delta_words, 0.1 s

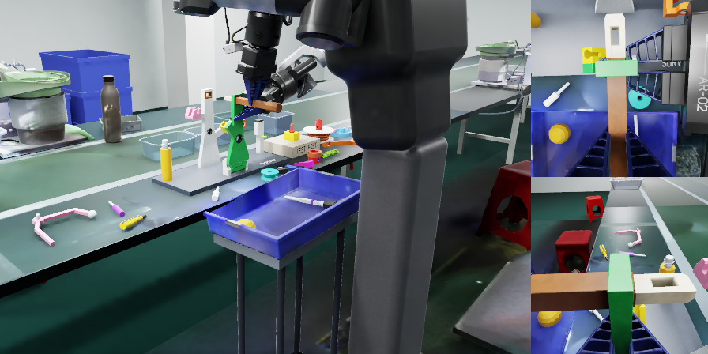R -84 295 1342, -65 25 -72, -75 0 67, 12. L -32 243 1311, -19 96 19, 66 -2 75, 16. Camera 473, 0 33 94, 100 -1 0

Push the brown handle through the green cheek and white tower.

R close 12 L left 5 away 5 tipaway 0 close 16
